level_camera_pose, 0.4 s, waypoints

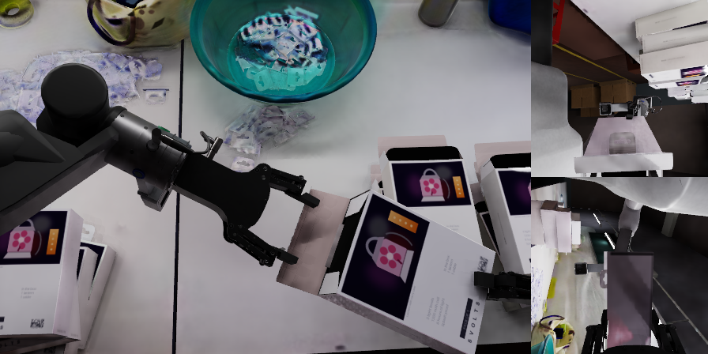R 235 529 95, -95 -28 10, 27 -96 -11, 48. L 36 490 146, 88 29 -37, 39 -1 92, 62. Camera 803, 1 92 39, 100 -1 0
R559632274405472510527404489048 L509622287588529463539499592062

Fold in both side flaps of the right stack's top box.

R559632274405472511527404489006 L513622285590522463538499592062
